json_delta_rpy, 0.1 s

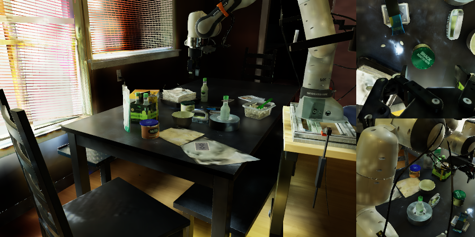R 613 -87 227, 1 -2 -100, 8 100 -2, 88. Camera 200 1341 478, 32 -89 -32, -94 -34 0

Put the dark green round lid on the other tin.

{"arm": {"position": {"x": 0.3, "y": -0.3, "z": 0.4}}}
